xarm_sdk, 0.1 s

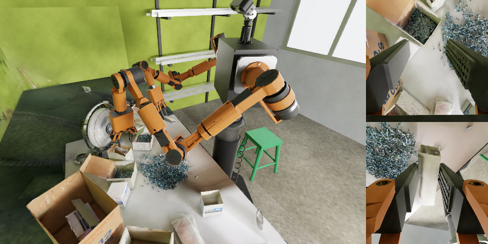R 390 -83 262, -31 22 -93, -60 -80 1, 23. L 556 241 338, 14 -22 -97, -84 -55 0, 45. Base. Camera 337 870 868, -5 -82 -56, -100 7 0
right.set_servo_cartesian([389.9, -82.7, 261.6, 179.2, 22.0, -37.3])
right.set_gripper_position(271)
left.set_servo_cartesian([555.9, 240.8, 338.0, 179.8, -14.9, -56.6])
left.set_gripper_position(522)
base.move(0.0, 0.0, 0.0)

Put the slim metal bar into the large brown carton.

right.set_servo_cartesian([410.1, -65.8, 266.8, 179.3, 22.0, -42.8])
right.set_gripper_position(137)
left.set_servo_cartesian([543.7, 216.1, 339.8, 179.6, -15.3, -58.5])
left.set_gripper_position(548)
base.move(0.0, 0.1, 0.0)
